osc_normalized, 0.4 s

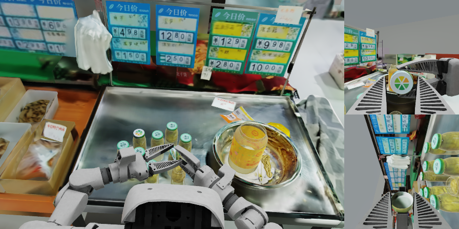R 484 -9 276, 70 71 1, 1 0 -100, 51. L 481 5 276, 44 -90 0, -90 -44 1, 70. Camera -142 1 1055, 73 2 -68, 6 -100 3

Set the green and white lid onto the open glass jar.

[0.000, 0.000, 0.000, 0.000, 0.000, 0.000, 0.22, 0.001, 0.000, -0.005, -0.009, 0.003, -0.011, 0.13]
